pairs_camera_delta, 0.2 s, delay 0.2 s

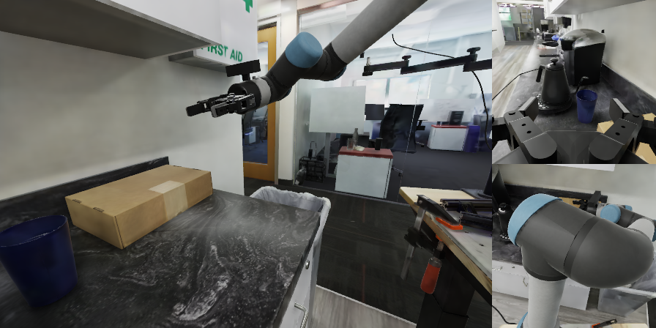R -94 -110 420, -67 42 -61, -72 -18 67, 85. Camera 287, -3 -96 -28

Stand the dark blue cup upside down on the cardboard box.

position x=-63 y=+17 z=-60 rotation rx=-11.7 ry=+1.8 rz=+11.9 grip=+1
